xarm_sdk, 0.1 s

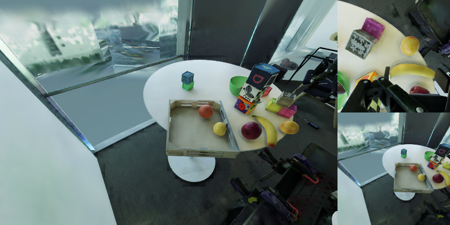R 319 -235 203, 1 1 -100, -77 64 0, 75. Camera 315 438 493, 58 -39 -72, -55 -83 0
arm.set_servo_cartesian([319.5, -234.7, 202.6, -179.9, 1.0, -129.6])
arm.set_gripper_position(731)

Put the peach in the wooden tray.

arm.set_servo_cartesian([303.8, -230.2, 154.8, -179.7, 0.0, -130.1])
arm.set_gripper_position(803)
